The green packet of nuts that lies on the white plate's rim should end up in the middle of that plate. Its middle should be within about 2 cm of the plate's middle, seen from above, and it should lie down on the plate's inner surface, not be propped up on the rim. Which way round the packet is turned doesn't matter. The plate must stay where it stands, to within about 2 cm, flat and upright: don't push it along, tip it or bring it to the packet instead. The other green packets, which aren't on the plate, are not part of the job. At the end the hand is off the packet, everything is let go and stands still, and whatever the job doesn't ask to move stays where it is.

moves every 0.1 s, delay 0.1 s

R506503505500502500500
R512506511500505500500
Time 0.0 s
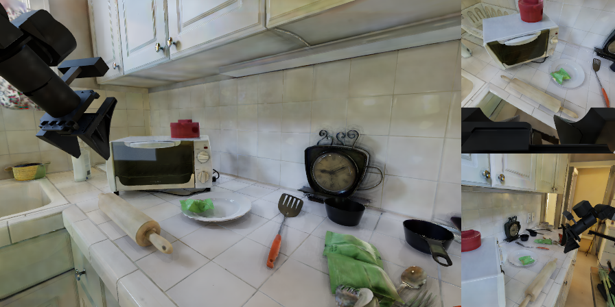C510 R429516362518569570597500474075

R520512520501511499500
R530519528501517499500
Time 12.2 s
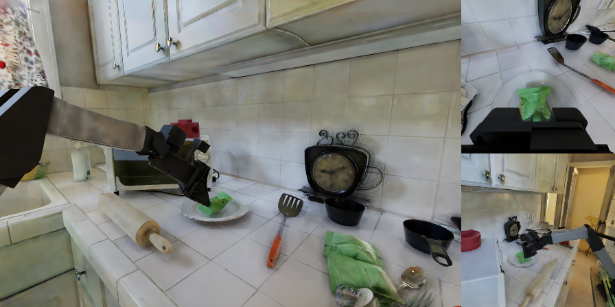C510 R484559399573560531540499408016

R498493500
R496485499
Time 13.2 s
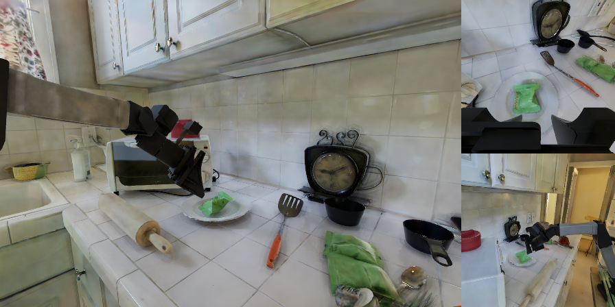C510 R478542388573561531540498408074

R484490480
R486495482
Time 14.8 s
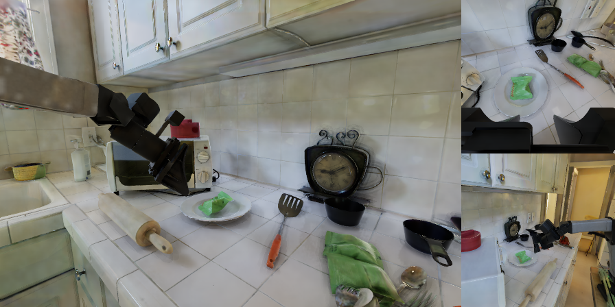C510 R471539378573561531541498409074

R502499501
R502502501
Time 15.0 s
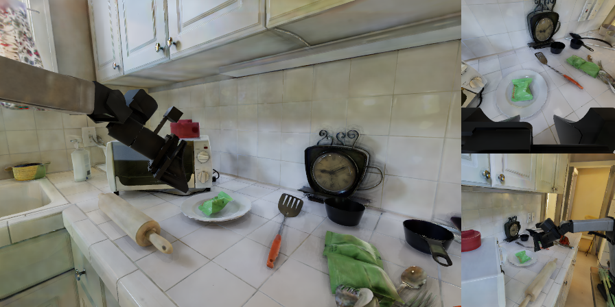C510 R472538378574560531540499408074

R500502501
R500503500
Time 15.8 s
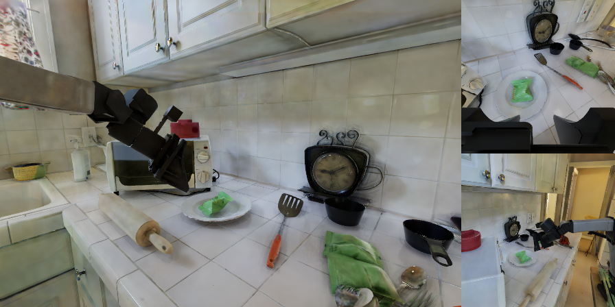C510 R472538378574560531539499408074

R500503500
R500503500
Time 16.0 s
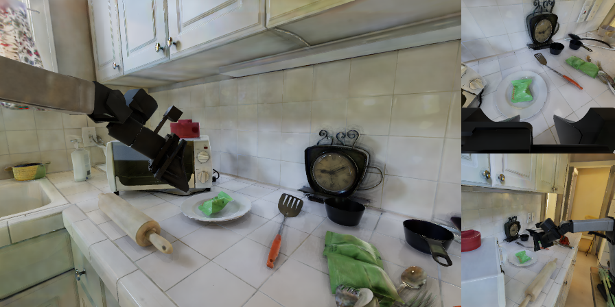C510 R472538378574560531539499408074

R500503500
R500503500
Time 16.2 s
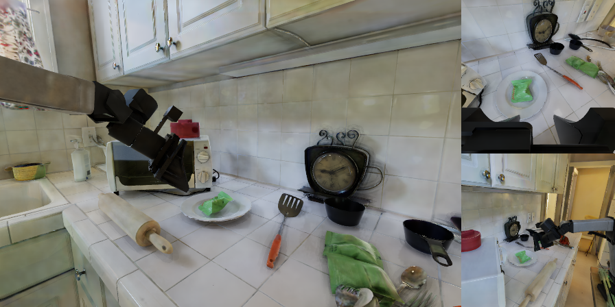C510 R472538378574560531539499408074

R500503500
R500503500
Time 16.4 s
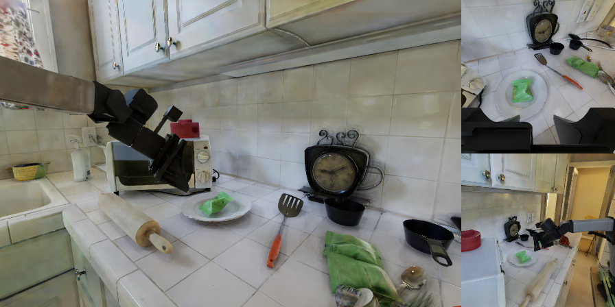C510 R472538378574560531539499408074

R500503500
R500502500
R499502500
R499502500
R500502500
R500502500
R499502501
R500502500
R500502500
R499502500
R499502500
done
